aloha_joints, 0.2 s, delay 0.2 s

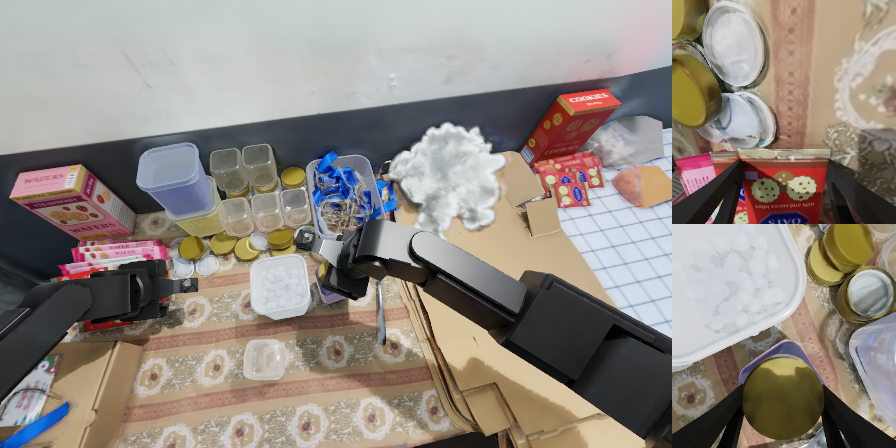R joints -22 17 58 -94 -29 19 69, 424 26 85, 11 38 -92, 96 -27 0, 56. L joints -4 -47 -20 92 -18 -45 -31, 421 384 25, 39 7 -92, -91 -10 -39, 62. Torso joints 212. Base. Camera 220 24 628, 50 0 -86, -1 -100 0
[-0.074, -0.818, -0.345, 1.602, -0.311, -0.778, -0.544, 0.62, -0.391, 0.303, 1.004, -1.643, -0.503, 0.324, 1.204, 0.56, 0.212, 0.000, 0.000, 0.000]

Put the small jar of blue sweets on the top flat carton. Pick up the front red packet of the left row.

[-0.074, -0.768, -0.345, 1.704, -0.233, -0.822, -0.709, 0.57, -0.365, 0.457, 0.943, -1.815, -0.606, 0.343, 1.249, 0.51, 0.212, 0.000, 0.000, 0.000]
